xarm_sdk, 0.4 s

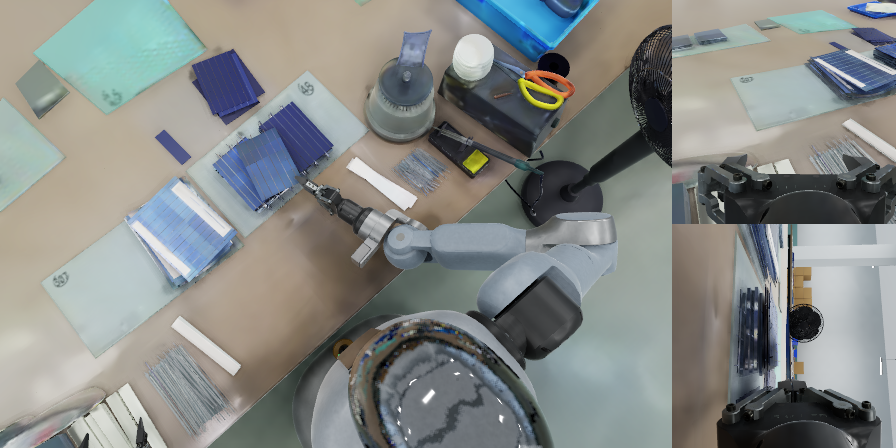R 486 -159 67, 96 26 -8, 7 3 100, 2. L 302 443 113, 75 -34 -57, -40 -91 2, 103. Camera 110 41 1176, 21 -17 -96, -64 -77 0
right.set_servo_cartesian([485.8, -158.8, 67.1, 94.6, 0.6, 105.0])
right.set_gripper_position(13)
left.set_servo_cartesian([301.8, 442.6, 112.6, 177.6, -55.3, -21.8])
left.set_gripper_position(850)

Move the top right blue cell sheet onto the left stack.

right.set_servo_cartesian([485.8, -128.1, 64.0, 93.9, 0.3, 105.5])
right.set_gripper_position(0)
